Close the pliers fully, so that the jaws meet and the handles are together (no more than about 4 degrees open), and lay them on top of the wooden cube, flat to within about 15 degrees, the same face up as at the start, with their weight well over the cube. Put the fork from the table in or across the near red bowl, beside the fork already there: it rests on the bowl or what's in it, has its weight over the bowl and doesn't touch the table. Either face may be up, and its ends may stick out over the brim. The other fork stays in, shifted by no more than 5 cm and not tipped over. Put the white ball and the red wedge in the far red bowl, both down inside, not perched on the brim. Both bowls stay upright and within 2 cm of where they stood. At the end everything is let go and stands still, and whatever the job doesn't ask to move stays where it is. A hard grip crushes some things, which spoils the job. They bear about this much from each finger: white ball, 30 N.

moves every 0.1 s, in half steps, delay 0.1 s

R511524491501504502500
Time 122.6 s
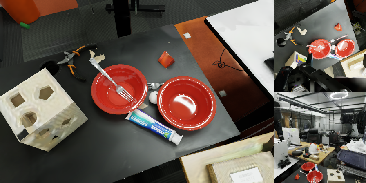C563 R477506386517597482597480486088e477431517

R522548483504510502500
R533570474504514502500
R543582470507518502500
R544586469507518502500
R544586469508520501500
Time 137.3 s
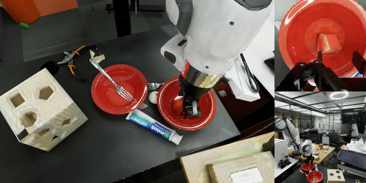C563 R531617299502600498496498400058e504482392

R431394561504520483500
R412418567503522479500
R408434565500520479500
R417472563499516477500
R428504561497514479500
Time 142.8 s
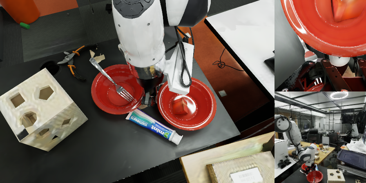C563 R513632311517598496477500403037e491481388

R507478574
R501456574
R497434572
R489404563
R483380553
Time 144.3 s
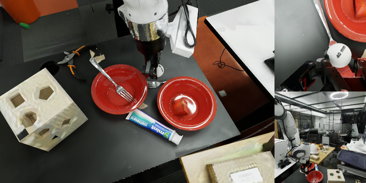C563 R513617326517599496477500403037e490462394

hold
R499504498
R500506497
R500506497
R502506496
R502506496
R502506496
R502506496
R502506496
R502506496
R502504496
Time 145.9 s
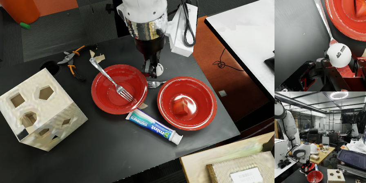C563 R512617326517599497477501403037e490462395

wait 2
R519482486500496503500
R537466470500492506500
R557468455501488510500
R568476448502484514500
R571490445503484516500
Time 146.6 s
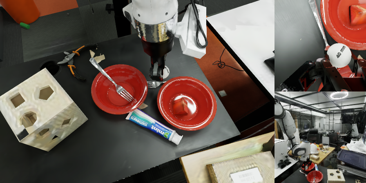C563 R518614321515599497482499402037e495462395

R567504443503486516500
R562518440502486517500
R556524437502488517500
R555534435503486519500
R554540434502486520500
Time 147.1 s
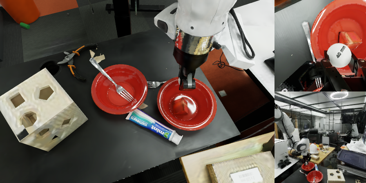C563 R533612312508600499494500400037e506469396

R540556443500490516500
R524566455499496511500
R511570467499500508500
R496552474501504507500
R490544480500504506500
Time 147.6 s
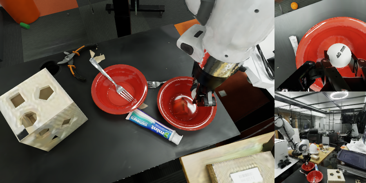C563 R541620306502600500501500400037e512483395

R488534484500504506500
R488530489500504506500
R488528492501506504500
R486526493501506504500
R486526493501506504500
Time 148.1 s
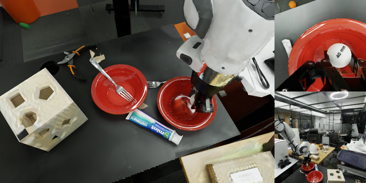C563 R542626304502600500502500400037e512490394

R486526493501506504500
R485524495501506504500
R485518495501506504500
R485512495500506503500
R485506495500506503500
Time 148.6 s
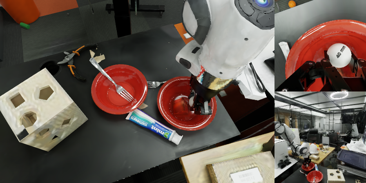C563 R542630304501600500502500400037e512493394

R485504495500506503500
R485502495500506503512
R485502495500506503512
R486502496500504503509
R492502497
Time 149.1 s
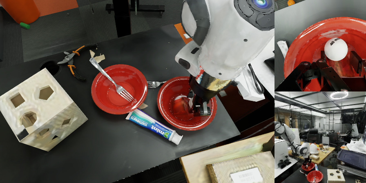C563 R541630304500600500500500400049e512493394

R498502501
R504502502
R505502503
R505500503
R504500502
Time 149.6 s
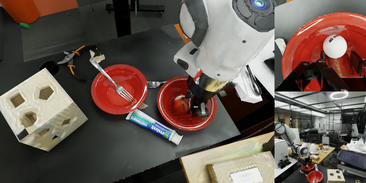C563 R540630303499600499499499400049e512494394

hold
hold
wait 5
R495454504499502493500
R492408509495504486500
R471392528493508474494
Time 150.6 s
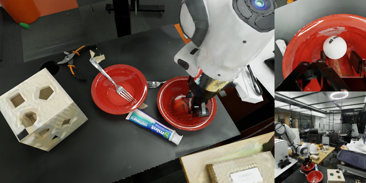C563 R540629303500600499499499400049e510492393

R453388552491508465494
R434412579491508463492
R420438597491508465500
R418456607491506468492
R420464608490506471500
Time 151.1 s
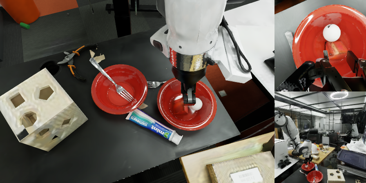C563 R533616306521597492491494401039e496474392

R420466605489506472485
R420466600489506475489
R436470578491504484492
R440478574491504484500
R449486569491506484500
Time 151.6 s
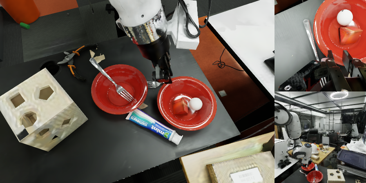C563 R521613318539591485485491402024e470467392

R455494567491506484500
R462502557495504488500
R472518546498504494500
R485528537
R495532531
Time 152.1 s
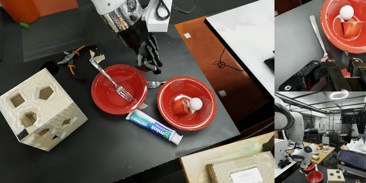C563 R514611324549585481480490403024e452468395

R497532530
R494530527
R490530525
R487530522
R486528520
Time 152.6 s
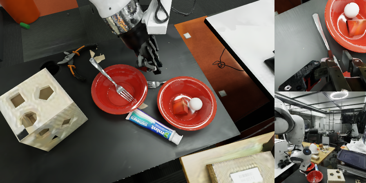C563 R515614326549585481480490403024e450472394

R486522518
R486518515
R486514515
R488512513
R486512515
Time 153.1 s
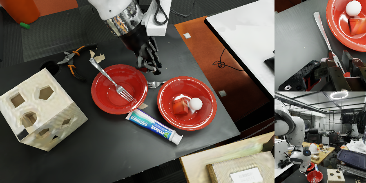C563 R515616327549585481480490403024e449473394

R489512515
R490510516
R492506515
R494502508
R495498504
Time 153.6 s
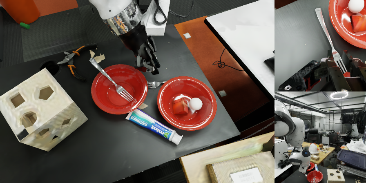C563 R514618328547586480480488403024e449474394

R498496501
R500496500
R500496500
R500496500
R500496500
R500496500
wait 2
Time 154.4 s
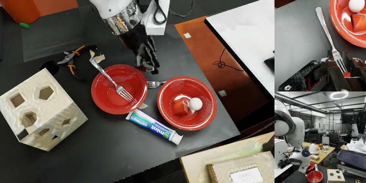C563 R514618328547586480480488403024e450474394

hold
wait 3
R513522494500500497500
R525546489
R538568483
R547586475
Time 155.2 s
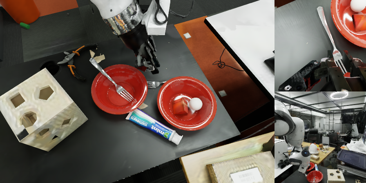C563 R514619329547586481481489402024e451475393

R544584472
R536576471
R522554473
R510536475
R503524479
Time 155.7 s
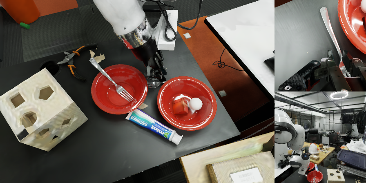C563 R521629328547586482482490402024e456484390

R500518482
R501516483
R502516487
R505512493497498500476
R505508496497498500476
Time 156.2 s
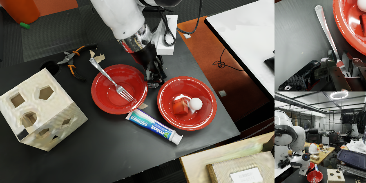C563 R521631326547586481480489403022e456486389

R504502499497498500479
R504500502500498500488
R502500506500500500493
R502500506500500500493
R506496519500500500493
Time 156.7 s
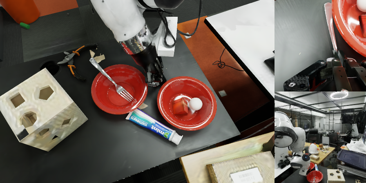C563 R521632325547586480481488403007e456488389

R509492535
R513488548
R513482558
R509462556
R505442549
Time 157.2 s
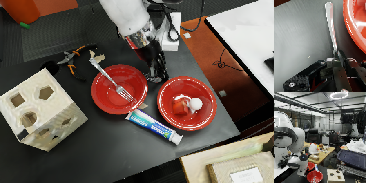C563 R523631330546586480481487403007e455487389

R498408531
R492376521
R486392515
R482418516
R484450522506500500493
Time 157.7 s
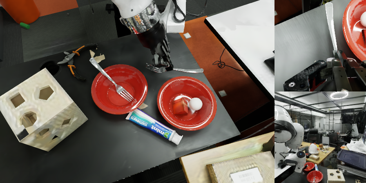C563 R525620332548585478481485403007e452480391

R487470522507502499493
R490478519509502498493
R490480516509504498493
R492478509506502498493
R494480505
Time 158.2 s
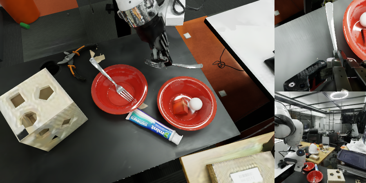C563 R524617334547586479482487403007e452475393

R498486504
R501494502
hold
R504504499
R503506497
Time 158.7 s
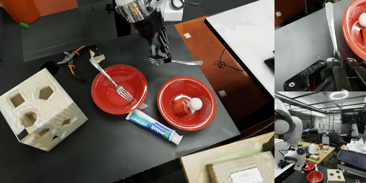C563 R523614335548586481481488402007e452472394

R503506497
R502506496
R502506496
R502506496
R502506496
R502506496
R502504496
R500504494
R500502494
R500502494
hold
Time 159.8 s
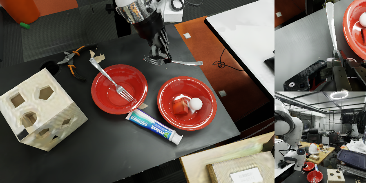C563 R523615335548586481481489403007e452473393

hold
hold
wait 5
R474498488500506500493
R449496476500514500493
R427494466500520500493
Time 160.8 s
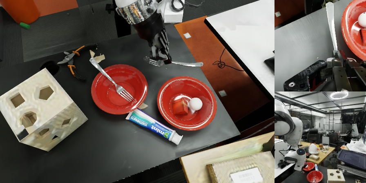C563 R523615334548585480480488403007e451473394

R413492462502524499493
R407492462502526496493
R412490463503526495493
R414490463503526495493
R422488462503526495493
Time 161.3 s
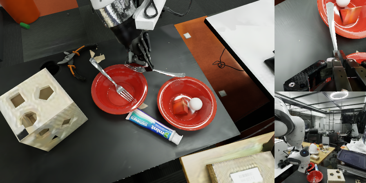C563 R507614326544585472468486406007e444473396

R426488464503526492493
R427486463503526492493
R427488463505526490493
R427488463505526490493
R451490474505518490493
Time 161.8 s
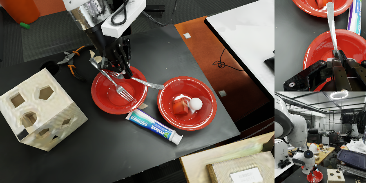C563 R491613318540585465456485412007e439473399

R456498477505518490493
R460506482505520490493
R460512482505520490493
R471512488505516493493
R481520493505512493493
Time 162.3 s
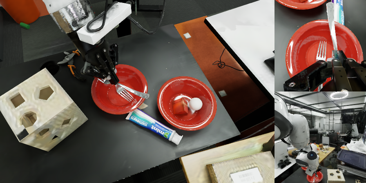C563 R482612314538584461447485416007e435474401

R489524496505508493493
R492528499505506493493
R492528499505506496493
R490526498505504496493
R490524498
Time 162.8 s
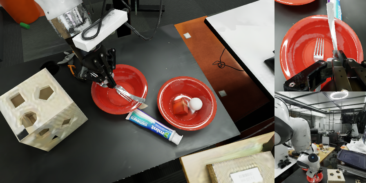C563 R480616313538584461444487418007e434478400

R490524498
R493522498
R497516500
R498512501
R498508501
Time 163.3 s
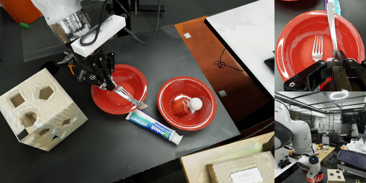C563 R479619312538584460442488419007e434481400

R498506501
R498504501502498499519
R498504501502498499519
R500502503502498499518
R500500503500498500509
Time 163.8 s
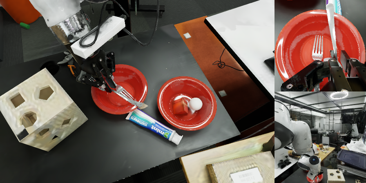C563 R479619312538584461443488419021e434481400

hold
hold
hold
R489456512505496506500
R480414523508490512500
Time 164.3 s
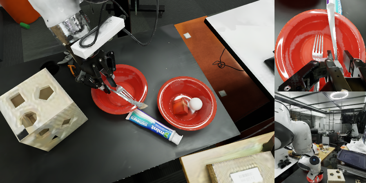C563 R479620312539584461444488418026e435479400

R459392541513484518500
R444380560518484524500
R431402576521484527513
R427430586521486527513
R429462589520488525518
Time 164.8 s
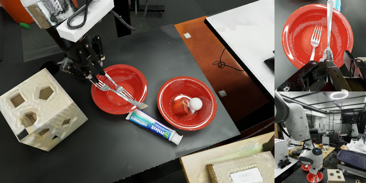C563 R470606316533590471456487411033e443462402

R431488591517488522510
R432504586516488521515
R434512585517486520508
R435512581516486518515
R437510577516486518508
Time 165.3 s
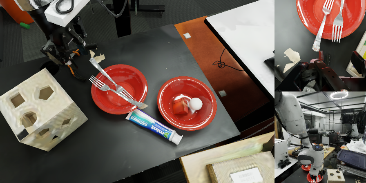C563 R456606329522596482466490406055e451452404

R439506573514484519514
R440506574514484519507
R442508573514484519514
R444512573514482519508
R447522570514482519516
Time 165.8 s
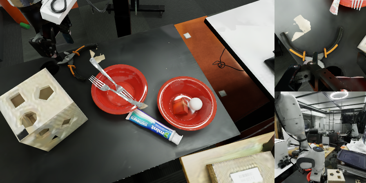C563 R442609340510599492477494403075e455451403

R450534568516480521510
R460552557513484515508
R467570548508490509500
R481584533504494505500
R485584519
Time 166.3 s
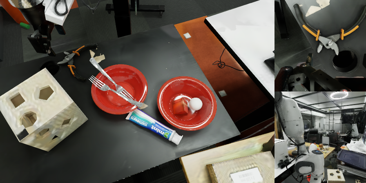C563 R433615350501600500485501401088e459453400

R488578508
R492558499
R496550495
R498542494
R500538494
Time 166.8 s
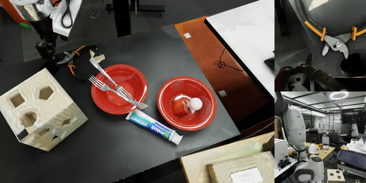C563 R431625352499600502486502401088e457462396

R502536496
R505536496
R506536498
R506536498
R509532498
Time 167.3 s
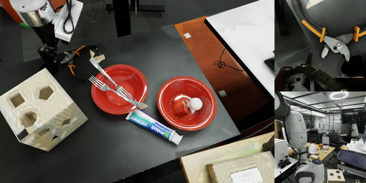C563 R431630352498600502486502401088e457465395

R507526496
R507520496496498495500
R507516496496498495500
R509514498496498495500
R508512501
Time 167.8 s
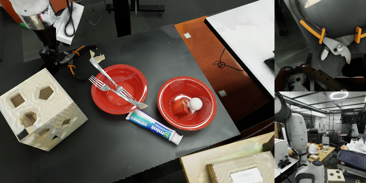C563 R431632352499600502486502401088e456468394

R506512500
R504508502
R503504500
hold
hold
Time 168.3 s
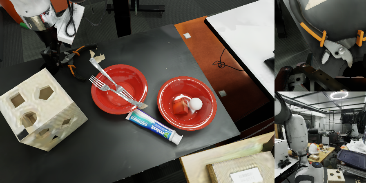C563 R431634352500600500487501401088e453469394

hold
hold
hold
hold
R498498501500500500480
R500500500500500500480
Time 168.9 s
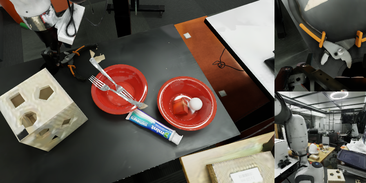C563 R432634351501600500487500401087e453469394

R500504500500500500483
R500504500500500500492
R501504502500500500490
R501504502500500500490
R501506502500500500481
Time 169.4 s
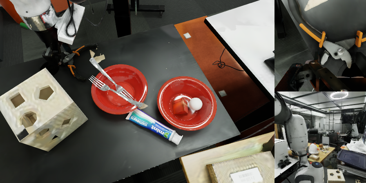C563 R432634351501600500487500401065e453469394

R501508502500500500487
R501506502500500500485
R503504500500500500493
R502502499498500501487
R503500497498500501492
